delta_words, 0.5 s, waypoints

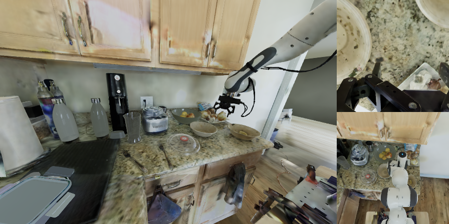R 455 258 747, -4 99 12, -87 -9 48, 88. Camera 392, 1 31 95, 100 -4 0

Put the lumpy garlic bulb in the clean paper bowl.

R left 24 down 36 away 58 cw 13 tipleft 2
